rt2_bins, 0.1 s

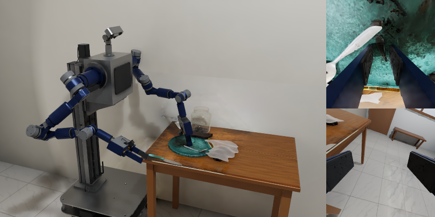R 391 -396 123, 92 1 -38, 12 -96 26, 86. L 517 38 22, 22 7 -97, -52 85 -6, 25. Camera 947 -1614 875, -32 88 -34, 94 34 0

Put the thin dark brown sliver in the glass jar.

0 128 128 128 128 128 128 0 128 127 128 128 128 128 255
